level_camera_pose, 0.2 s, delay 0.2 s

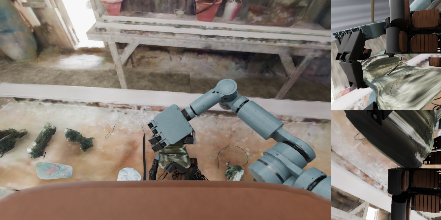R 10 538 311, 7 84 54, 98 -15 11, 55, tips -71 -68 111, -90 -144 119, -58 -138 114, -14 -82 61, 6 -92 53. L 26 576 243, -2 -28 96, 100 -2 1, 110, tips -81 60 117, -103 183 107, -77 193 105, -12 82 61, 8 92 52. Base. Head 0 50. Camera 679, 0 77 64, 100 0 0
R502634328507584554598485511055t500500500i500500500m500500500r500500500l500500500 L506644311498472596600498501110t500500500i500500500m500500500r500500500l500500500 B500500500 E500500

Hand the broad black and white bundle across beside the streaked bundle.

R502634328507584554598485511000i501502500 L505644311498472596600498501145t499489503i487524482m487525482r500500499l500500499
